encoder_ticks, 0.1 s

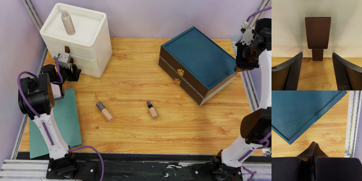R joints -11 97 108 -73 -4 -6, 363 -370 267, 48 -3 -88, -7 -100 0, 0. L joints 17 122 55 49 33 10, 511 370 49, 92 -29 -27, -30 -95 1, 57. Camera -155 30 960, 51 1 -86, 2 -100 0
1922,3154,3279,1220,2004,1975,0,2246,3439,2671,2608,2425,2164,57

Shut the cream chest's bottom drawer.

1922,3154,3279,1220,2004,1975,0,2264,3389,2617,2605,2434,2168,58
